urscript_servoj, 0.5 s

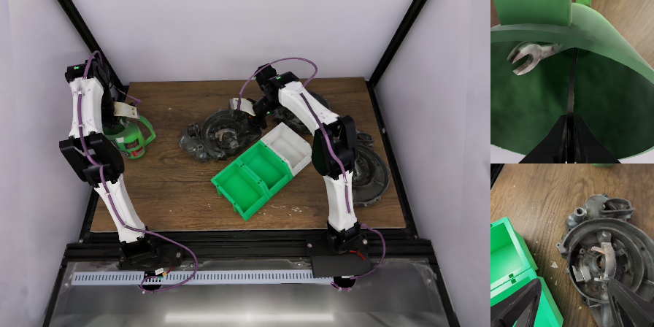R joints 23 124 112 -63 -42 -68, 387 -12 170, -8 69 -72, 99 12 0, 60. L joints 11 127 130 -88 -16 89, 420 436 180, 1 29 -96, -97 -23 -8, 6. Camera -141 -13 916, 46 -1 -89, -6 -100 -2
servoj([0.4092, 2.1591, 1.9527, -1.1001, -0.7275, -1.1860]) # right
rq_move(75) # right
servoj([0.1946, 2.2246, 2.2693, -1.5436, -0.2728, 1.5476]) # left
rq_move(237) # left

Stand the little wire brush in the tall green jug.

servoj([0.3936, 2.1455, 1.9620, -1.0817, -0.7406, -1.2054]) # right
servoj([0.1870, 2.2422, 2.2452, -1.5456, -0.2779, 1.5473]) # left
rq_move(195) # left
